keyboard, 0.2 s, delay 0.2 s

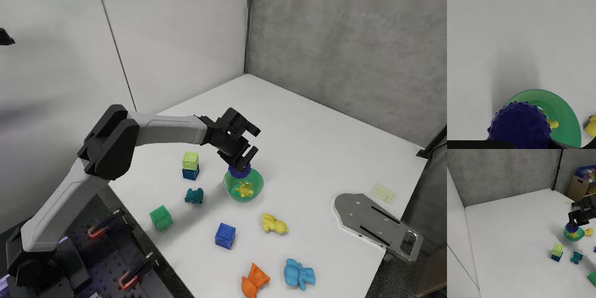R 55 593 541, 50 78 38, 61 -1 -79, 67. Camera 741, 1 69 73, 100 -1 0

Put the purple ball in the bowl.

> x3
